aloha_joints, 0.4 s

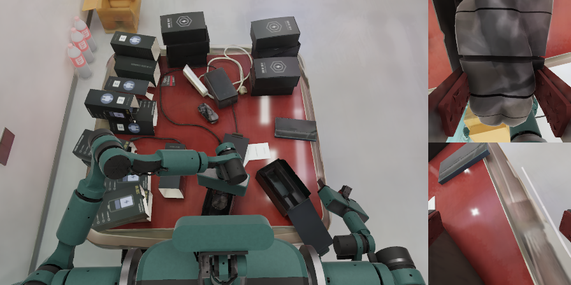R joints 78 -101 78 132 -15 -63 -147, 332 -402 86, 80 3 -60, -30 -84 -45, 86. L joints -45 117 34 -76 -151 62 -56, 296 -12 158, -9 3 -100, -29 -96 0, 39. Camera -38 11 1183, 46 0 -89, -2 -100 -1
[-0.782, 2.043, 0.586, -1.326, -2.631, 1.081, -0.969, 0.45, 1.369, -1.757, 1.357, 2.303, -0.259, -1.105, -2.557, 1.00]

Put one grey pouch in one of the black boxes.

[-0.759, 2.050, 0.614, -1.341, -2.624, 1.038, -0.970, 0.00, 1.369, -1.757, 1.357, 2.303, -0.259, -1.105, -2.557, 1.00]
